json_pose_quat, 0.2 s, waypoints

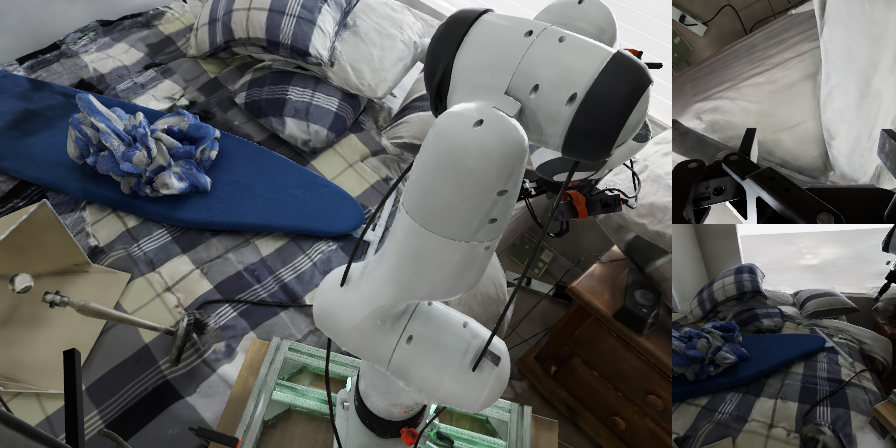R 521 -212 205, 26 21 -94, -49 87 6, 87. Camera -264 14 1067, 56 17 -81, 27 -96 -1
{"arm": {"position": [0.521, -0.212, 0.205], "rotation": [0.156, -0.245, 0.954, 0.072], "gripper": 0.087}}

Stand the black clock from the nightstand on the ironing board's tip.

{"arm": {"position": [0.424, -0.271, 0.204], "rotation": [0.200, -0.210, 0.954, 0.078]}}
